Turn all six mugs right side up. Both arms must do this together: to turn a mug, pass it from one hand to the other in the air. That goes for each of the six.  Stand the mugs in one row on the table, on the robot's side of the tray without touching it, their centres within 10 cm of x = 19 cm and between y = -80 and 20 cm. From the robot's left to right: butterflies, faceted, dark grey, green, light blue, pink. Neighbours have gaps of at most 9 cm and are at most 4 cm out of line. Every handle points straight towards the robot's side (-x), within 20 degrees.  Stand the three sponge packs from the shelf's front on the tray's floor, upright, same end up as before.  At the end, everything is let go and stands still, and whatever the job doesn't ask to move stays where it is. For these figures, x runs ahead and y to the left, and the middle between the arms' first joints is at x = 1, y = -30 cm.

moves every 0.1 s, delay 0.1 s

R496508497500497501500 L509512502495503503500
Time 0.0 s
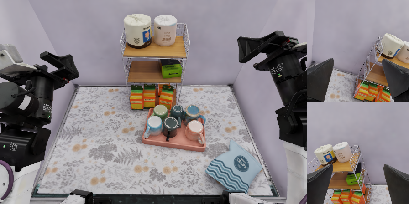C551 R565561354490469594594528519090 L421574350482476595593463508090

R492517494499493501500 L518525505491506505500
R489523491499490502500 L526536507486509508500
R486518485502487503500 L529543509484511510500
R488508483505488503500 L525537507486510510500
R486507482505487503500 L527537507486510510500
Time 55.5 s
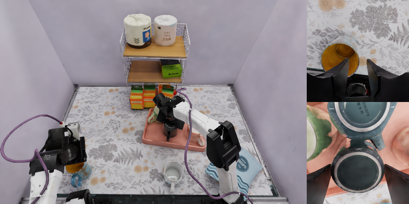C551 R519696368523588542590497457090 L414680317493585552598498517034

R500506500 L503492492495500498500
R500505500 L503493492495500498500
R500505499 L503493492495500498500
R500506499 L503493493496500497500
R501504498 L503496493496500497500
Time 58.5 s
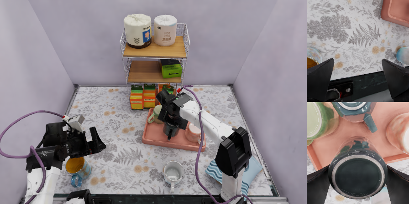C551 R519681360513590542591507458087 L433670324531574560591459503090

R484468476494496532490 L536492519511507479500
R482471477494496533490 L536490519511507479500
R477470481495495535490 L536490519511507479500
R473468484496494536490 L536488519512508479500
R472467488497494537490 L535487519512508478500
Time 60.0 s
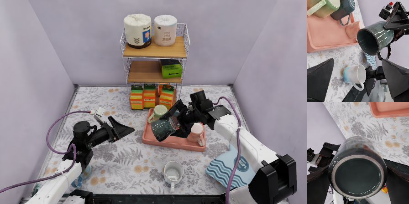C551 R507663345430566528549572451087 L470664341578516560540413472090

R480455498505490532490 L517476508515502485500
R483456497506490530490 L513478507514501487500
R485458496506490528490 L513484506512501488500
R489461495505490525490 L510490504509500490500
R491462495506490522490 L507491502508499491500
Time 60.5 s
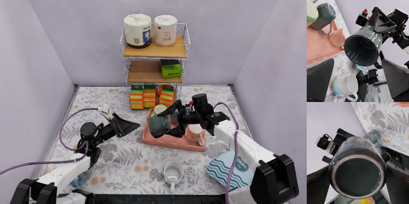C551 R502659346416547527529581449087 L478659345583497555522411461090

R492464494506490521490 L506490502508499492500
R493467493506490519490 L506491502507499492500
R494469493506490519490 L506494503506499493500
R494469493506491518490 L506494503506499493500
R496470493507491516490 L503494501505498494500
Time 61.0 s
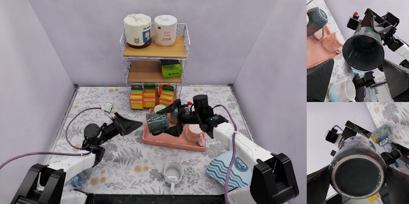C551 R500656347411537526519583449087 L481657346584489553516411457090

R497472493507491513490 L501493500505497495500
R498474492507491511490 L499493499505497497500
R499476492507491510490 L498495499504497498500
R499478491507491509490 L498498500503497498500
R499479491507491508490 L499498500502497498500
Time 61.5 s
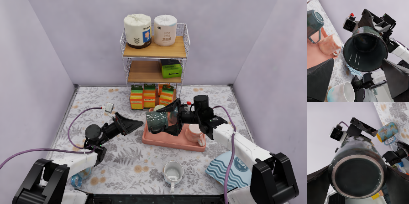C551 R500654347409531526514585449087 L482656347584485553513412455090

R499481491506491507490 L499499499502497499500
R499484492505492506490 L499502499
R499488493504494505490 L499502500
R499491495503496503490
R499495497502498502490
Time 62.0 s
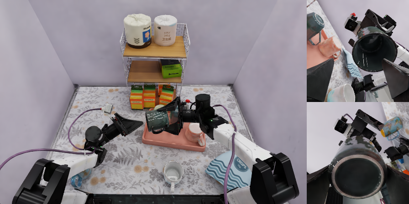C551 R500649346406525522512588454087 L482656347582483555513412454090

R500498499
hold
hold
hold
hold
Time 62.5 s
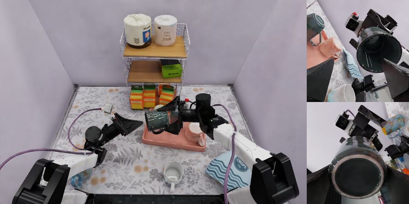C551 R499648345405523520512589455087 L482656347582483555513412454090

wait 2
R500502501
R500502501
R500503501
R500502501
R500503501
R500502501
R500502500
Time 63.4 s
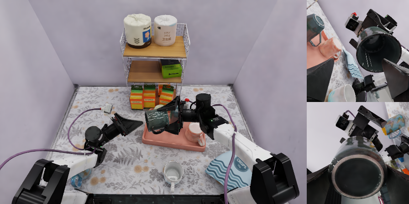C551 R499648345405523521511589456087 L482656347582483555513413453090

hold
hold
hold
hold
hold
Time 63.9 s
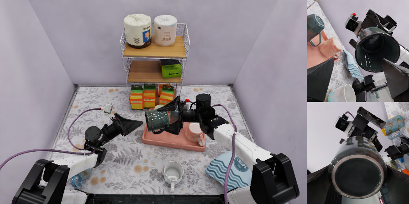C551 R500649345405523521512589455087 L482656347582483555513413453090

L509500503500501500493
L515500505500500500493
L520499507500500500486
L519498511500499500486
L514496515501497500486
L511496515501496500486
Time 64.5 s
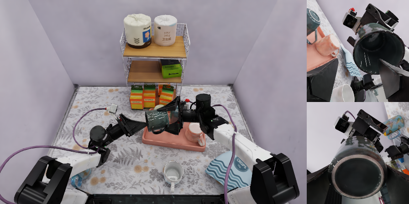C551 R500649345405523521512588455087 L487656346584484552512412453072

L510497513501496500486
L510498512501497500486
L510498512500497500486
L509498513500497500486
L507497511501497500486
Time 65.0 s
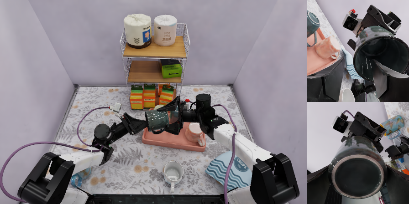C551 R500649345405523521512588455087 L491656347584484553513413453045

L504497510501498499486
L502497509501498499486
L502497509501498499486
L501495508501498499486
L501494508501498499486
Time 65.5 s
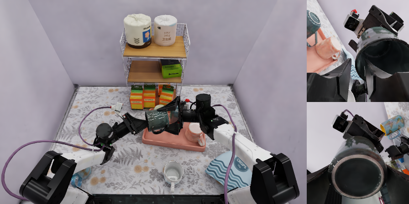C551 R500649345405523521512588455087 L492657348583485553514412454023

L501495507501498499488
L501498504501499500491
L500500502500499500493
L500499500500500500495
L500499500500500500495
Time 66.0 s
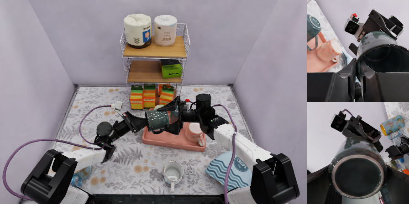C551 R500648345405523522511588455087 L492656350583484554514413453007

R500500500500499500514 L500499500500500500495
hold
hold
L500498500
L500497500
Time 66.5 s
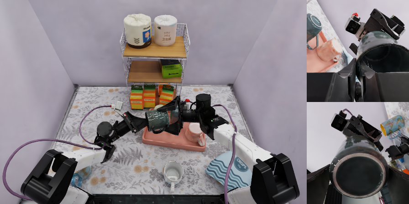C551 R500648345405523521511588455090 L492656350583485554514412454007

L500497500
R514501505501499499500 L490499496501500501495
R528502509502499498500 L479500492501501503495
R531502510 L477501491501501504495
R534505518509499493500 L475505484501504510495
R530510519514497488500 L479509477502507516495
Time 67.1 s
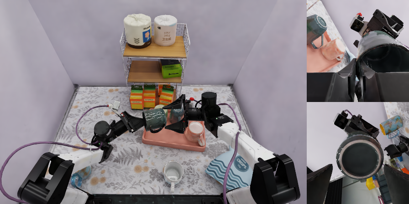C551 R507647347405523522511589457090 L488657351582489556519413455007

R527517520518495484500 L482514472501510521495
R525528522518495481500 L482517471501510524495
R524538521516495479500 L483521473499511526495
R523540520516495478500 L484521475499511527495
R524538521517496478500 L483520475499511527495
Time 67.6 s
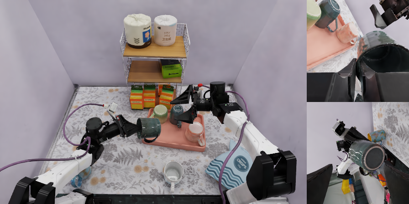C551 R516646355408530524526595484090 L481663344586511551538421452007

R524537523518497477500 L483521473499512527495
R523538524518498477500 L482522471498512526495
R523538525518498476500 L482522471498512526495
R521539526518498476500 L481521471498511526495
R521538527518499476500 L480519472498511526495
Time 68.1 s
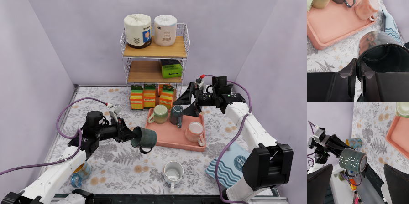C551 R522650362413540530545588512090 L474671338581541542558437448007

R519538527519499476500 L481518472498511525495
R518538528519499477500 L482518472498511525495
R515537529520499477500 L483519472498511525495
R512536531520498477500 L483520472497510525495
R508535532522498476500 L482519474497509525495
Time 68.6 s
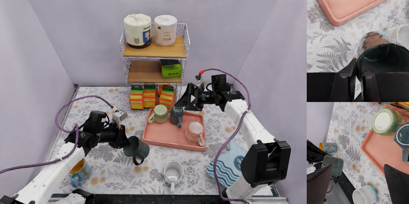C551 R527657370423550540563568537090 L466679330564569534571463441007

R505535532522498476500 L481519476497508525495
R503534533523498476500 L481519477497508525495
R503536533522498477500 L480519478497507525495
R504540533521499476500 L480521478497507525495
R504545532520500476500 L480524479497506525495
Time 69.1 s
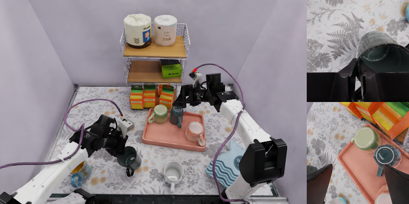C551 R526660379431551552572539557090 L459686323541587528573487433007

R504545530519500477500 L483530483497504520495
R505543528517500479500 L487534487497502514495
R507539526515501481500 L488537488496500509495
R508534521510502485500 L492530491496500505495
R508536516506503488500 L498521495
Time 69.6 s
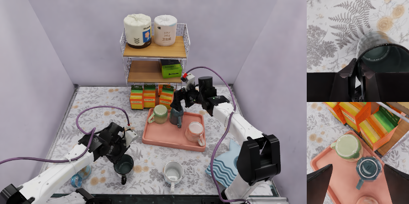C551 R525666385438550560574514566090 L454694319525593526571501430006

R507538512503503490500 L502515497
R507541509500503491500 L502514496
R506541507499502492500 L501514493497500499495
R506539507498502493500 L500514492496500499495
R505538506498503493500 L501514492496500499495
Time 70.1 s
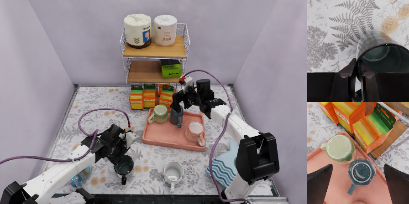C551 R525671388440548564574505567090 L454698320524593528571503430006

R505538506498503493500 L501514492496500499495
R505538505498503493500 L500514491496500499495
R506536504498503493500 L500513491496500499495
R506533504497503494500 L500511491496500499495
R506530503497503494500 L501509491496500499495
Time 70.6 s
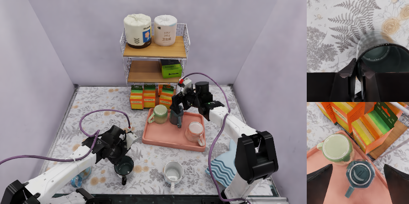C551 R525673389440548565574503567090 L454699320524593528571503430006

R506529503496503494500 L501509491496500499495
R506530502496503494500 L500509491496500499495
R506530502495503494500 L500509491496500499495
R506528501495502495500 L500508491496500499495
R504519500497502496500 L500505493497500499495
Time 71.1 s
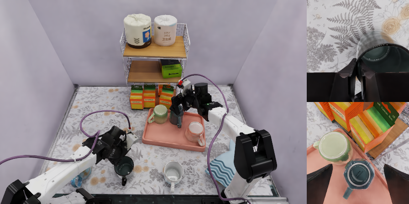C551 R525678390442550564575502566090 L454700320524593528571503430006

R503508499 L500505493496500499495
L499504493497500500495
R500496500 L498504493496500500495
R500496500 L498504493497500500495
R499496499 L498504493497500500495
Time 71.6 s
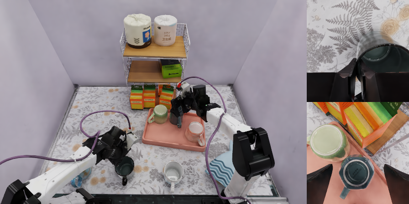C551 R527682390445553564576501565090 L454700320525593528571502430006

R500496500 L498504493497500500495
R500496500 L498504493496500500495
R500496500 L498504494496500501495
R500496500 L498504494496500501495
R500496500 L499504493496500501495
R500496500 L498504494496500501495
R499496500 L498504494496500501495
R499496499 L498504494496500501495
R499496500 L498504494497500501495
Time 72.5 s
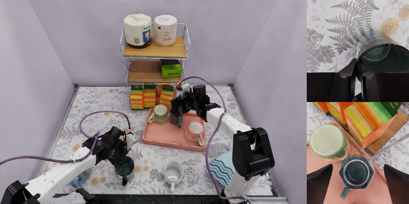C551 R527682389445553564576501565090 L454700320526593528571502430006

R500496500 L498504494497500501495
R499496500 L498504494497500501495
R499496500 L498504495497500501495
R499496500 L498504495497500501495
R499502500 L498504495497500501529
R498508499 L498504495497500501529
R497517498 L497494496498499501525
R498526498 L499478504
R498531497 L501465509505499500500
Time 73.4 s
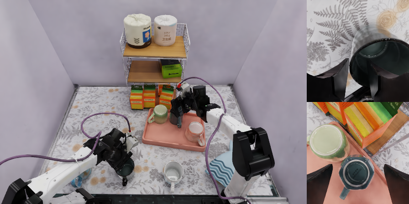C551 R527683389445553565576500565090 L453703315524595520571497429034

R498530500 L503457513507500499500
R498527502 L503457514507500499500
R498526502 L501464511507500499500
R498529501 L500469509506500500500
R498531499497500500500 L500473509506500500500
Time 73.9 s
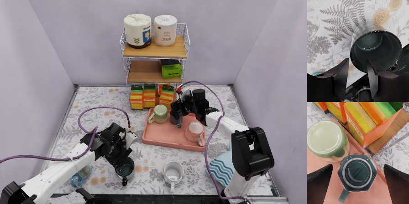C551 R526687389444550566576499565090 L454694316524595519571496430034

R499530499496500500500 L501473510507500499500
R499529498496500500500 L501474512507500499500
R499528499496500500500 L501475512507500499500
R499529498496500499500 L502475512508500499500
R499530498496500499500 L503476512508500499500
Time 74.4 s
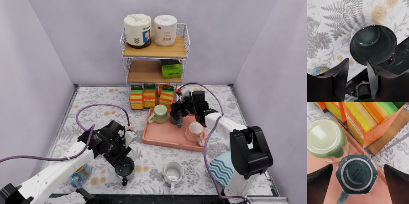C551 R526689390444550566576499565090 L453690315524595518571496430034

R499529497496500499500 L502480512508500499500
R499527497496500499500 L501482512508500499500
R499525497496500500500 L502484513508500499500
R499524497496500500500 L502484513508500499500
R499524497496500499500 L502484514508500498500
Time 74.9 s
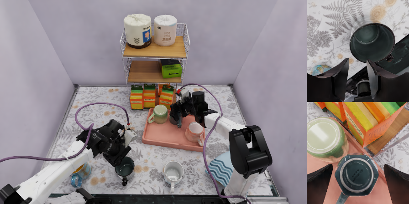C551 R526690390444550566576499565090 L453688315523596518571496430034

R499522497495500499500 L502484514508500498500
R499513498497500500500 L502486513508500499500
R500503500 L501491509506500500500
R501498500 L499495506505500500500
R500497500 L499498505503500500500
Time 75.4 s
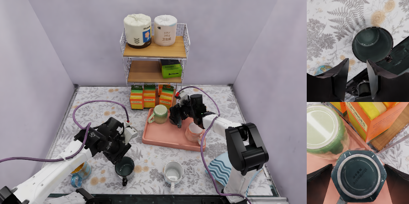C551 R526697389444553564576501565090 L454684317525594523571498430034

R500497500 L500499504
R500497500 L501500503
R501497500 L501501502
R500498500
R500498500
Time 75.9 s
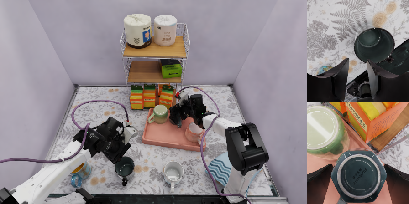C551 R526697389444553564576501565090 L454684318525593525571500429034

R499498500
R500498500
R500498500
R500498500
R500498500
R500498500
R500498500
R500498500
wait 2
R500498500500500500460 L502498502500499496540
R500498500500500500460 L505495504500497491540
R501491497500500500460 L508492507500496486540
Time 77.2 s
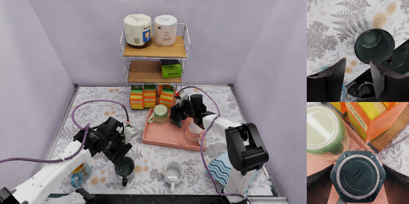C551 R526697389444553564576501565079 L454684319526593525571499430059

R503483496500500500460 L511489509500495482518
R504472492500500500460 L514486509501496479514
R505462490501500500460 L516485509501496477500
R502449490502500504490 L517484509501496475500
R500438492503500507490 L518485508500495475500
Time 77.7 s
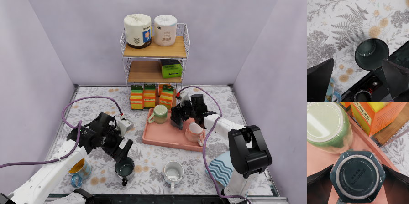C551 R527695384445557561576504565078 L457680323541587528574486435090

R495432492502501513490 L518485508500496475500
R491430492501502518490 L519485507500496476500
R490437494501502518490 L516486505500498479500
R488438492499503521490 L516485505500497479500
R485437491498503523490 L516484506500497479500
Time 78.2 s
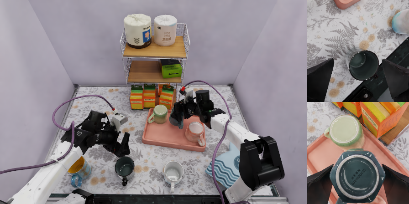C551 R525680378439552560576516563078 L461677327558575532573469440090

R487443494499503521490 L514486505500498482500
R486438493499503523490 L514485506501497480500
R484435491499503525490 L515483507501497479500
R487443494500502521490 L512486505501497482500
R485443492501502523490 L513482507501497480500
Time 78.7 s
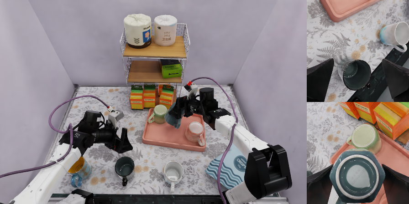C551 R521669373432544559573539556078 L464674330569563535570455444090

R483444489500502525490 L514480508502497478500
R480446486499503529490 L515479509502496476500
R479450482498503531490 L515477510502496475500
R478455481497503532490 L516474512503496474500
R477457481497502532490 L515473513503496473500
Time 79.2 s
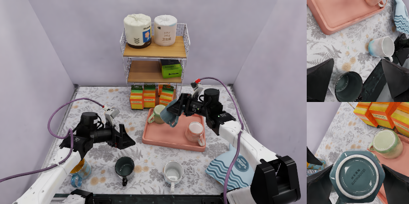C551 R515657366426529560562564545078 L469671334579545541561439449090

R478458482497503532490 L515472512503496473500
R480458483498504533490 L514470512504496473500
R481460483499505533490 L514468512505496474500
R483461485499506534490 L513468513505496474500
R485462487500508534490 L512469513505496474500
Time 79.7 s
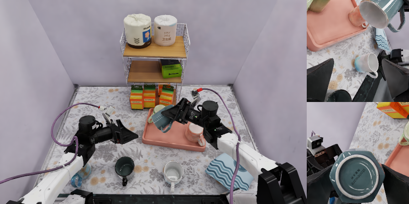C551 R507655356420515559541585534078 L473667338585524547547425453090

R487462489500509533490 L512472512504496475500
R493460495503508527490 L509475508504497481500
R496459497504508525490 L508474506505497483500
R499459500506509524490 L506475506506497485500
R499464499505509522490 L505481505504496486500
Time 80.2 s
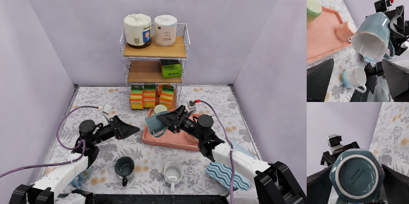C551 R501655350421501561519595523078 L476661342586504551531417454090

R499469498505508520490 L504486505503496488500
R499470499505507518490 L504486504503496489500
R501472501505507518490 L503485504503496489500
R501475502504507517490 L503487504502496489500
R500478502503507517490 L502488504502497490500
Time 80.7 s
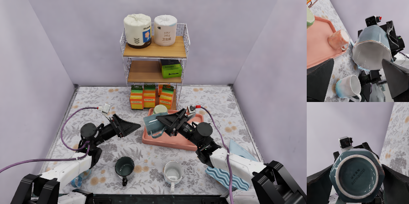C551 R499652347424491564506598521078 L478658345584493554523414454090

R501480504503506514490 L501490502502497492500
R503481506504506511490 L500491501502498494500
R505480508505506509490 L500492499502498496500
R505481508505506508490 L500494499502499497500
R505483508505505507490 L500497499
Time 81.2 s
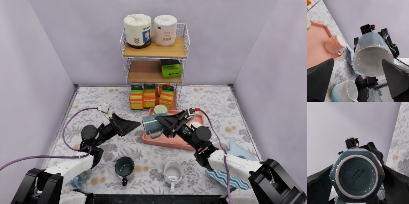C551 R498651346426486566499598519078 L479656346583488555518413454090

R504484507505505506490 L500497499
R503485506504504505490
R503487504504503504490
R502488501504501503490
R500490500503500502490
